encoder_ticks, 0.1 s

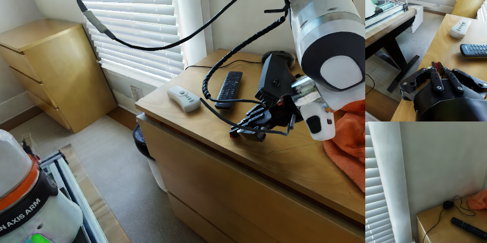R joints -21 42 -2 -104 29 99 17, 450 -70 19, -40 67 -62, 86 51 0, 14. Camera 121 -394 435, 39 68 -62, 78 -60 -17
1805,2531,2023,867,2384,3174,2247,14

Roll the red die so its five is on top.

1805,2507,2022,857,2382,3162,2253,0
